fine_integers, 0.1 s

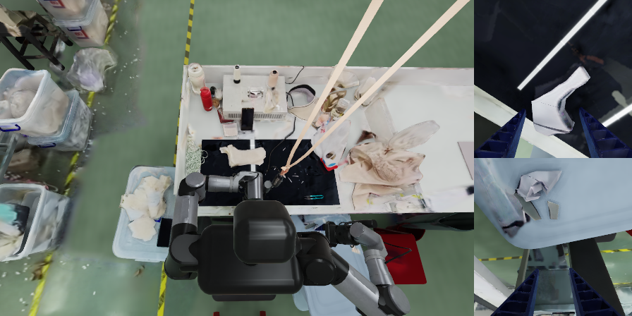R 57 -396 4, 3 35 -94, -100 9 0, 39. L 251 -54 15, 0 0 -100, 70 -72 0, 68. Camera 65 49 1215, 34 -2 -94, -1 -100 1
5675,-39631,440,-19259,21041,3505,3917,25068,-5366,1546,-29081,-11780,40,6762

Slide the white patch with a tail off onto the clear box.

6906,-38065,1832,-18726,21550,3326,6786,25116,-4347,3595,-29059,-11778,56,6820
